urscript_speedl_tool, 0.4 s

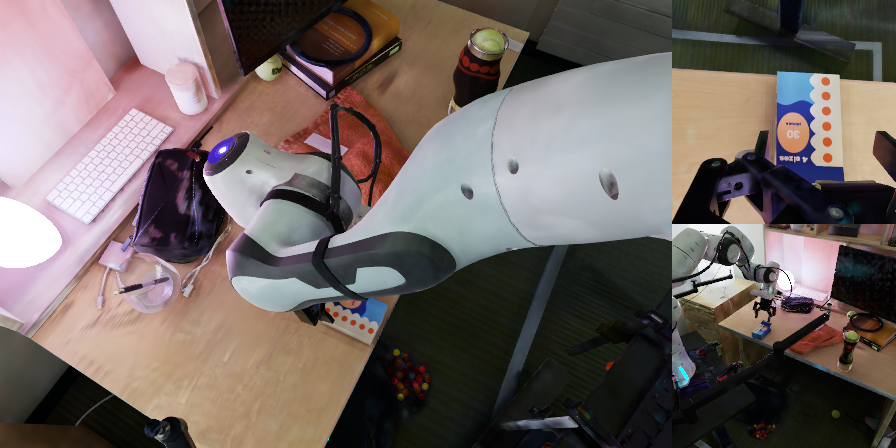R 17 713 223, 41 89 -21, -43 -2 -90, 87. Camera 804, 1 89 45, 100 -1 0

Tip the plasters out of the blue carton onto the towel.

speedl(in_tool([-0.001, 0.000, 0.001, 0.00, -0.01, 0.01]), a=5)
rq_move(2)
